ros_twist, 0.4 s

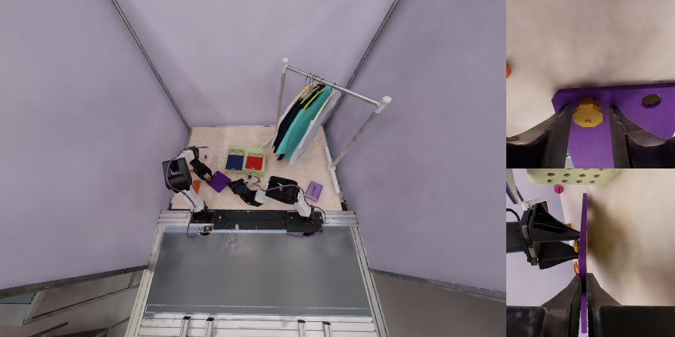R 213 177 54, 76 58 -30, -20 -24 -95, 6. L 264 327 24, -9 -14 -99, 73 -69 3, 36. Camera -164 -15 962, 47 3 -88, 1 -100 -3

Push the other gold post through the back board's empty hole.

right_twist: {linear: {x: 0.000, y: 0.000, z: 0.000}, angular: {x: 0.00, y: 0.00, z: 0.00}}
right_gripper: {position: 0.000}
left_twist: {linear: {x: 0.076, y: 0.125, z: 0.094}, angular: {x: 0.09, y: -0.23, z: -0.76}}
left_gripper: {position: 0.036}
